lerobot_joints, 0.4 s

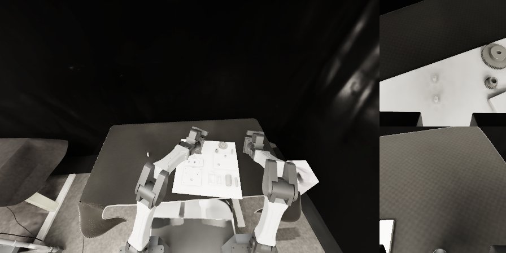R joints -12 119 77 4 0 0, 523 -358 32, 77 -16 -62, -21 -98 1, 34. L joints -30 126 102 -18 0 0, 500 -31 76, 65 -36 -67, -49 -87 0, 11. Camera -58 20 865, 70 0 -72, -2 -100 -2
{"right_j1.pos": -11.5, "right_j2.pos": 118.9, "right_j3.pos": 76.7, "right_j4.pos": 3.9, "right_j5.pos": 0.4, "right_j6.pos": 0.0, "right_grip.pos": 45, "left_j1.pos": -29.6, "left_j2.pos": 126.0, "left_j3.pos": 101.6, "left_j4.pos": -17.9, "left_j5.pos": -0.4, "left_j6.pos": -0.2, "left_grip.pos": 15}

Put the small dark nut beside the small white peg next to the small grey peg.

{"right_j1.pos": -10.2, "right_j2.pos": 111.4, "right_j3.pos": 78.6, "right_j4.pos": -2.9, "right_j5.pos": -0.3, "right_j6.pos": -0.5, "right_grip.pos": 46, "left_j1.pos": -23.5, "left_j2.pos": 118.7, "left_j3.pos": 95.6, "left_j4.pos": -19.3, "left_j5.pos": -1.2, "left_j6.pos": -1.0, "left_grip.pos": 0}
